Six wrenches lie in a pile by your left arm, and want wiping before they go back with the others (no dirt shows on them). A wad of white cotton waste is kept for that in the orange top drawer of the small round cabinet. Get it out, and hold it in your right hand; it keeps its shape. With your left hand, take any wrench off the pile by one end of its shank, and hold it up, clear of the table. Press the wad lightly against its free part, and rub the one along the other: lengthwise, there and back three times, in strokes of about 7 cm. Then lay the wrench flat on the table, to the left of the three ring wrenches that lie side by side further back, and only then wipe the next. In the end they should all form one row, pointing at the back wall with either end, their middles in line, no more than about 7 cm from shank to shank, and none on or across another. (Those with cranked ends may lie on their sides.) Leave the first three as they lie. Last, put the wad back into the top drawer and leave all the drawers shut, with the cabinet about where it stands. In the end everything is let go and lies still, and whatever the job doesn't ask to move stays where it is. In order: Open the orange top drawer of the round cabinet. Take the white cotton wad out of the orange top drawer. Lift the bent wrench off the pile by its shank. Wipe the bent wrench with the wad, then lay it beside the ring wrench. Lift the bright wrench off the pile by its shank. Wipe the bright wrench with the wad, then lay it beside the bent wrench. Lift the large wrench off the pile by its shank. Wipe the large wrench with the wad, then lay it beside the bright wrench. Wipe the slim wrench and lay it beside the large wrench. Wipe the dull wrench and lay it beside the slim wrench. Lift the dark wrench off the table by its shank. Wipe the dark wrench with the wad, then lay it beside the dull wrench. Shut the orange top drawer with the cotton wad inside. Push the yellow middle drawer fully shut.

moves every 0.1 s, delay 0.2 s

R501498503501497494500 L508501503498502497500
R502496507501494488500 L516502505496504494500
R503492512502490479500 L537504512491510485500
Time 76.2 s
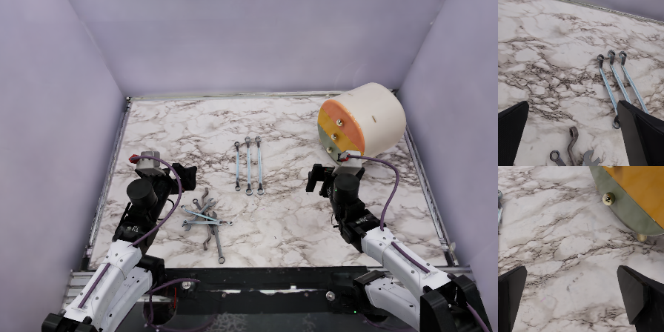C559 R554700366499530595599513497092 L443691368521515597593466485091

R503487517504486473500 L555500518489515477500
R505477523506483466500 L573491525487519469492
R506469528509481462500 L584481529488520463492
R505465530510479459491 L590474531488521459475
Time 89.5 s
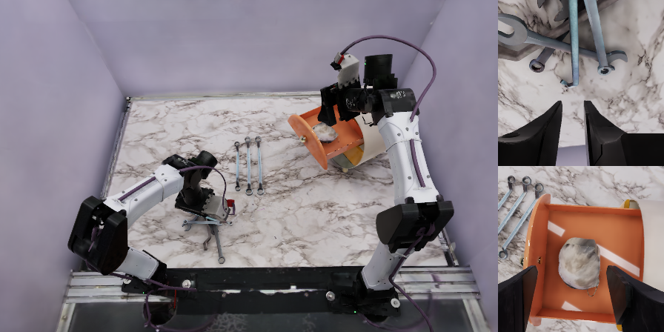C559 R553663396457562566586504552071 L446722346499600500470500405024

hold
R501508500498499499500
R501515499496499498500
R502533500491497495500
R502549501487496492500
R502557502486496491500
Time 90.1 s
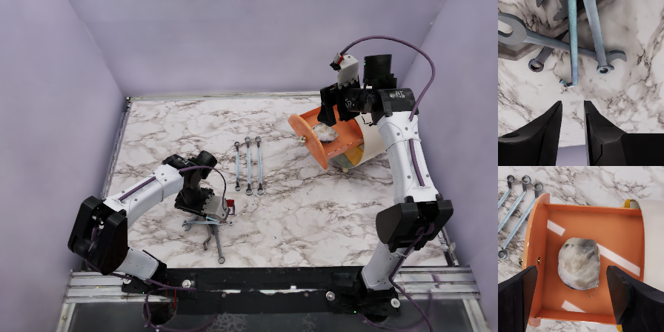C559 R553665397458563565585504552071 L446722346499600500470500405024

R502558502487496490500
R501547499491497493500
R500538496495497495500
R500528495497498497500
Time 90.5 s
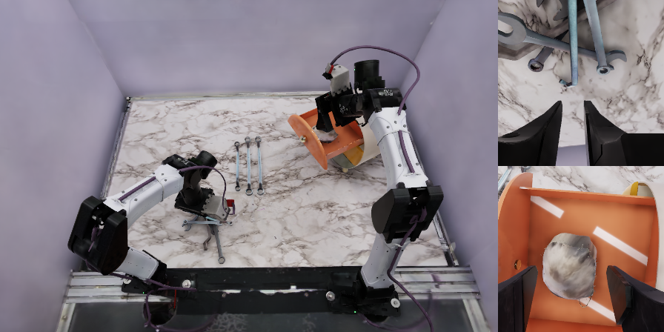C559 R554680399461573556584504554071 L446722346499600500470500405024

R500520495498499498500
R500508497
R500503497
R500501497
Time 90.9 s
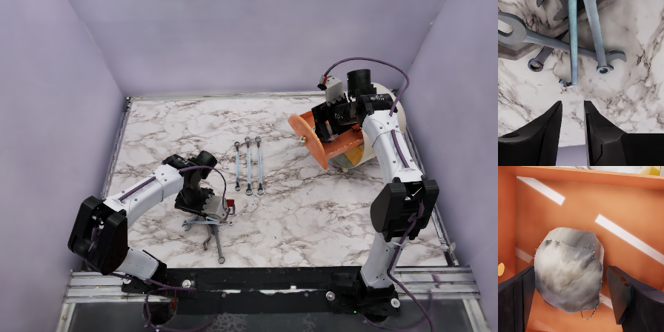C559 R554688397462577552584505554071 L446722346499600500470500404024

R500501497
R500501496
R500501496
R499500496
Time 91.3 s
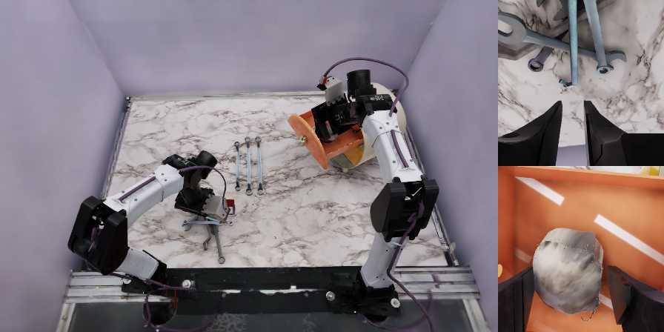C559 R554688398463577552584504554071 L446722346499600500470500404024

R500497497
R500496497
R500496497
R500496498
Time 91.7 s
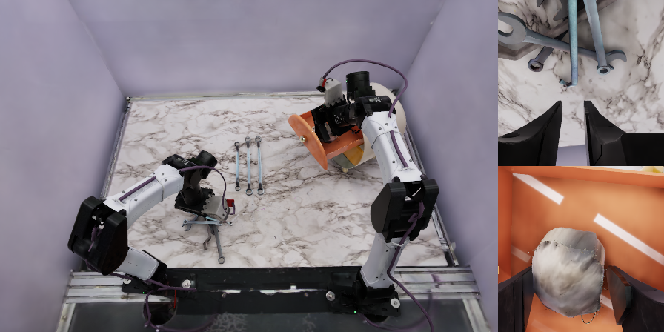C559 R554689397463577552584504554071 L446722346499600500470500404024

R500497498
R500497499
hold
hold
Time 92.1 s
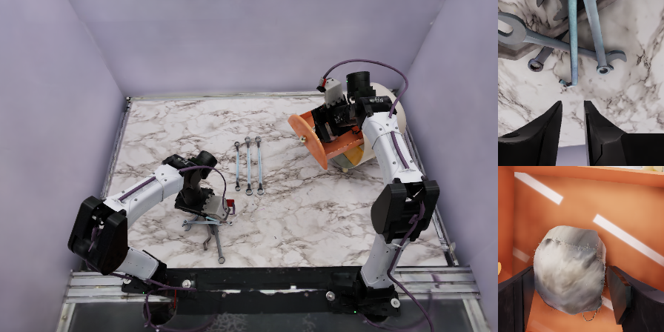C559 R554688397463576553584503555071 L446722346499600500470500404024

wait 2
R499500500500500500495
R499500500500500500495
R499500500500500500495
R500500500500500500490
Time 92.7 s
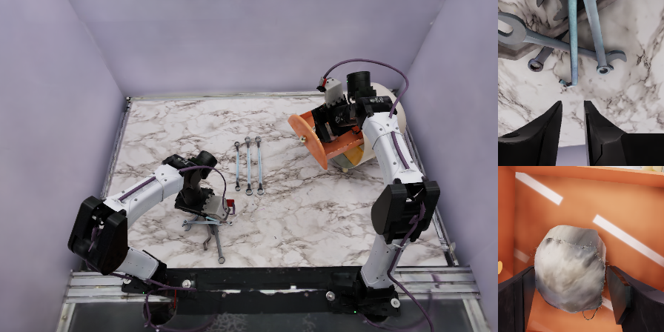C559 R554688397463576553584503555067 L446722346499600500470500404024

R500500500500500500495
R500500500500500500490
R500500500500500500490
R500500500500500500495
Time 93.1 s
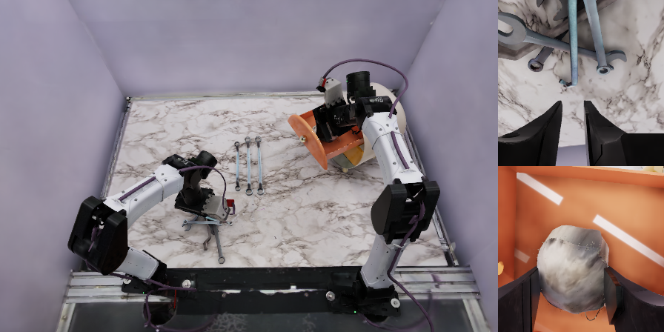C559 R554688397463576553584503555059 L446722346499600500470500404024

R500500500500500500490
R500500500500500500495
R500500500500500500495
R501493499501500501495
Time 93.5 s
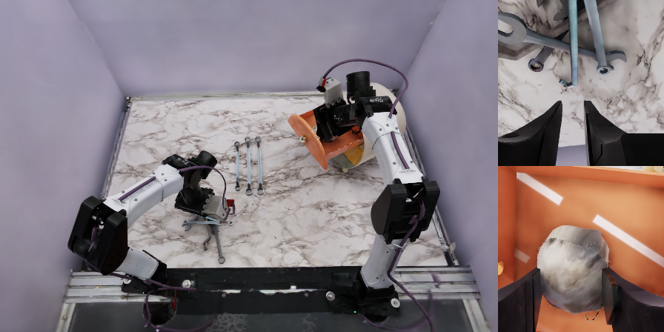C559 R554688397463576553584503555055 L446722346499600500470500404024

R501486497503500502505
R503465494507500505500
R504446490512500508500
R502433483515499510500
R504428479516499512500
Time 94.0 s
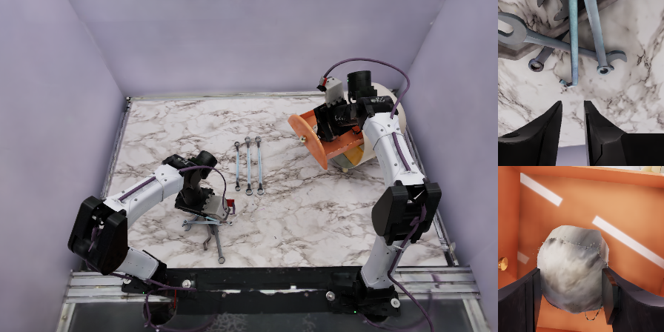C559 R553683395462574555583502555055 L446722346499600500470500404024

R502443465514498511500
R498462453510497511500
R492486439506494509500
R488497434506493509500
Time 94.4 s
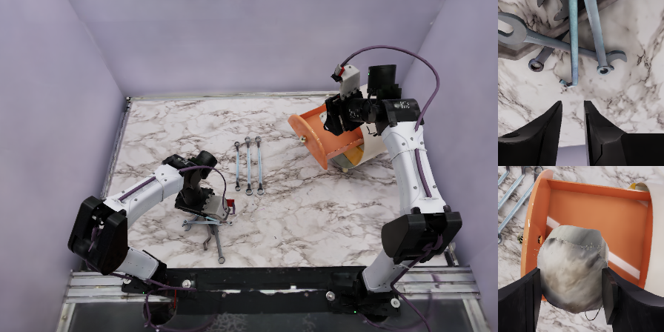C559 R555663385456561566582499557055 L446722346499600500470500404024

R483506444509493509500
R477510454513492509500
R468519472515492510500
R461527485515492511500
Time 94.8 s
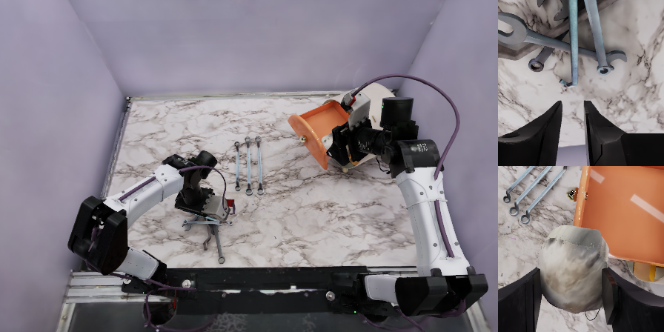C559 R552665362449554567580500561055 L446722346499600500470500404024

R455536498515493513500
R454540506515495513500
R454541512517497514500
R454539514518499514500
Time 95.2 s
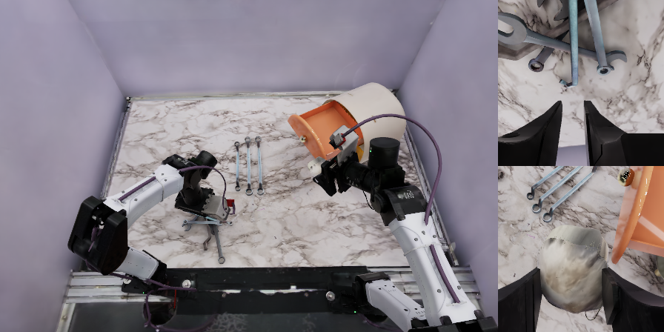C559 R540680352438544565573500569055 L446722346499600500470500404024

R459530516519500514500
R464520517519502514500
R475512517514503512500
R483511514508504508500
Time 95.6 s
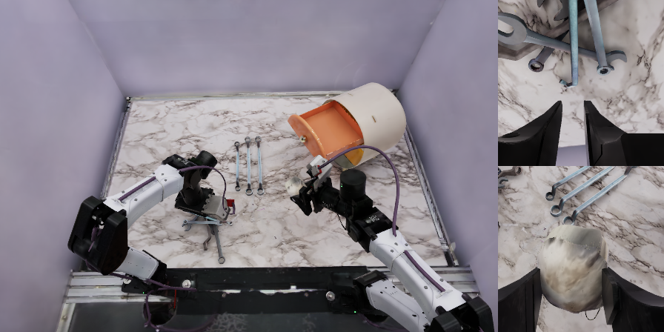C559 R527698350431533564568499573055 L446722346499600500470500404024

R491502512505504506500
R495497510504503505500
R498497508503502504500
R499500506501502503500
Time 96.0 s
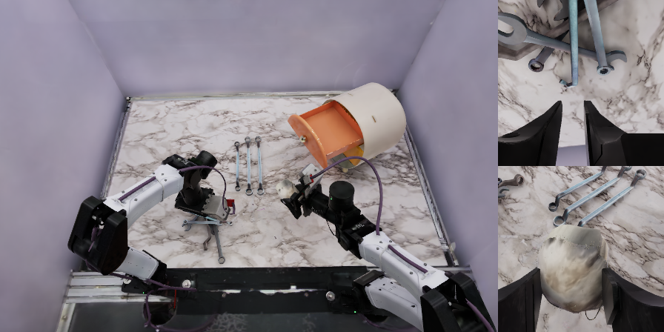C559 R523701351430526567569498572055 L446722346499600500470500404024

R499503505
R499504504
R500504504
R500503503
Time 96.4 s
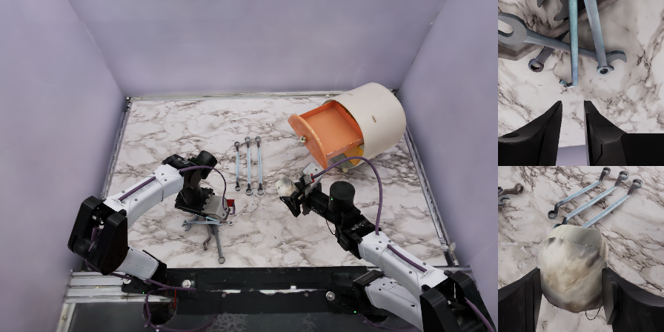C559 R523700352430524568570498572055 L446722346499600500470500404024

hold
hold
hold
hold
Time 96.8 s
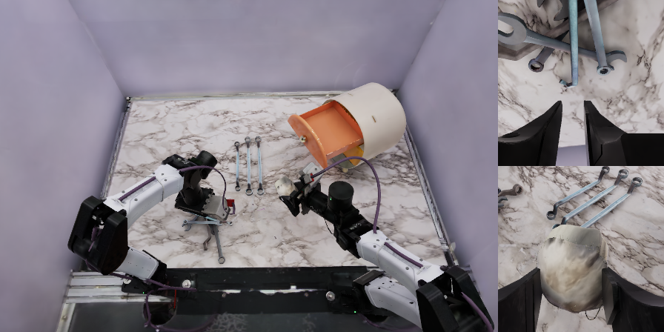C559 R522701353431523568570499571055 L446722346499600500470500404024

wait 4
L499505498494500502500
L498510496489499504500
L499517497483499506500
L498520497480498506500
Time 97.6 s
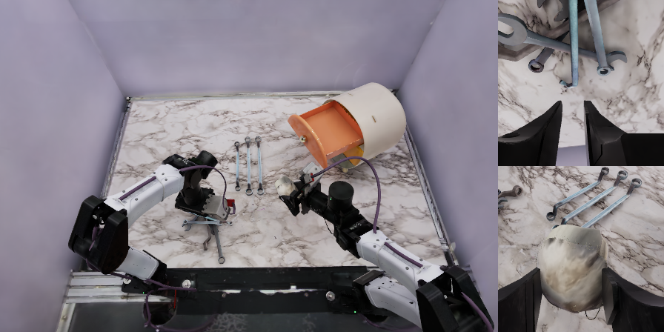C559 R522701353431523568570499571055 L447723347498600497471497404024

L498518497485499504500
L498514496491500502500
L497509492496501501500
L497508492497501500500
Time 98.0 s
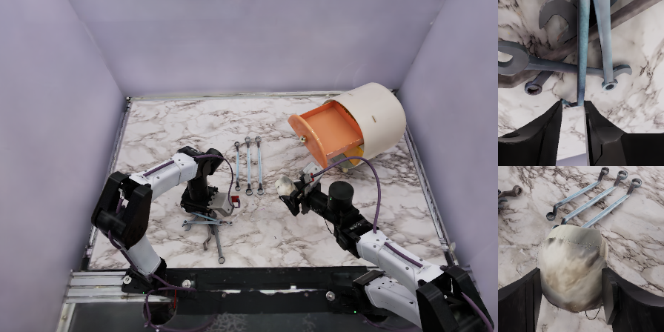C559 R522701353431523568570499571055 L447730348494598482474481405024

L496507492497501501500
L495507490496502501500
L494506490496502501500
L494506490496502501500
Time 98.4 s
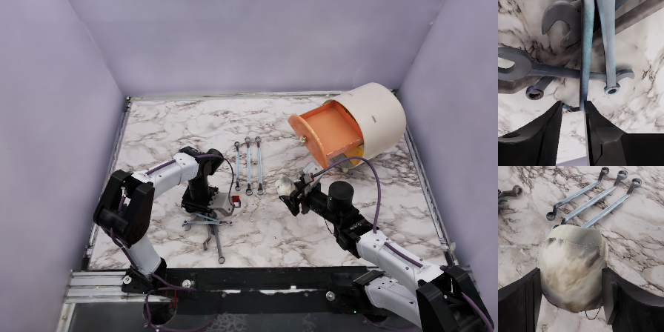C559 R522701353431523568570499571055 L448730348495598483474482405024

L494506490496501501500
L494505490496501502500
L495504491497501502500
L496502494
L497501496
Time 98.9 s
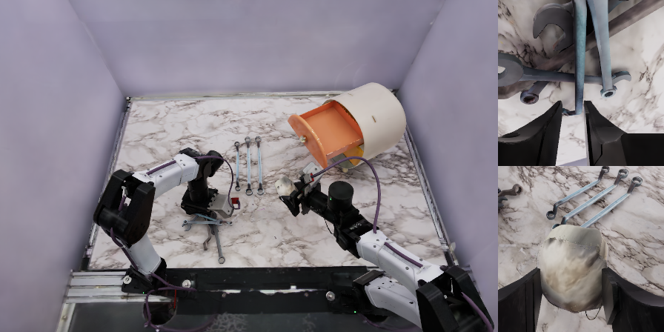C559 R522701353431524568570500571055 L447731347494598481473480406024

L499500498
hold
hold
hold
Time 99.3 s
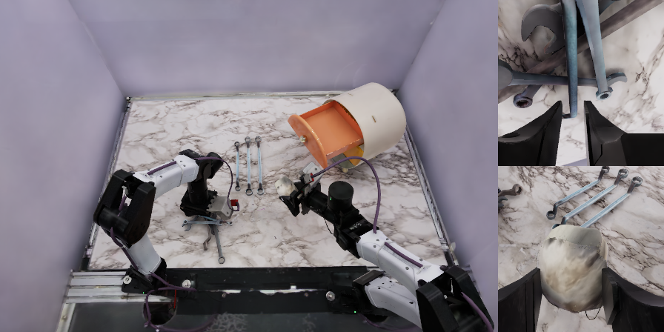C559 R522701353431524568570500571055 L446732346493598480473479406024

L500499500500500500476
L500499500500500500476
L500499500500500500484
L500499500500500500493
L500499500500500500493
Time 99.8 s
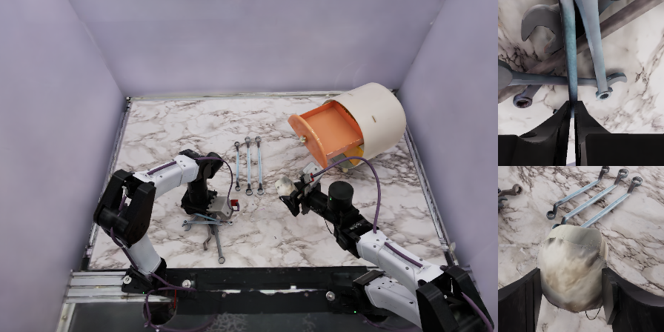C559 R522701353431524568570500571055 L446732346493598480473479406008

L500499500500500500493
L501496504
L503494508
L504491512
L506489517
L505483515
L503478511
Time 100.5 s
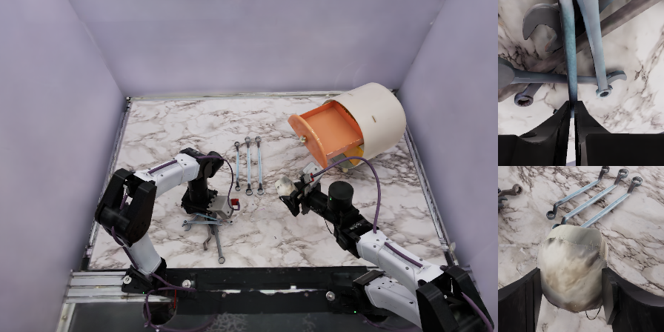C559 R522701353431524568570500571055 L447731347493598479473478406008

L505462508500495500493
L509448508499491500493
L520446509499478499493
L529454505497465498493
